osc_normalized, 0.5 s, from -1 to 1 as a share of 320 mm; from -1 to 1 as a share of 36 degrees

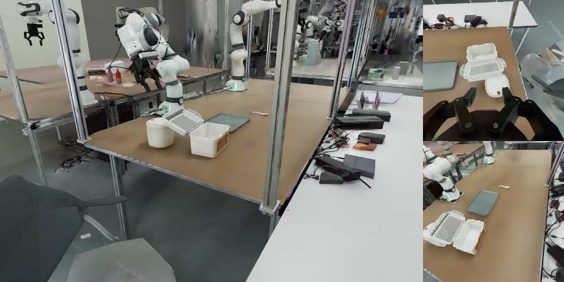R 210 -431 291, 53 -4 -84, -6 -100 0, 64. Camera 1191 -1509 601, -47 79 -39, 86 51 0

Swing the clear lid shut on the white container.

[-0.003, 0.194, -0.238, -0.078, -0.464, 0.142, -1.00]
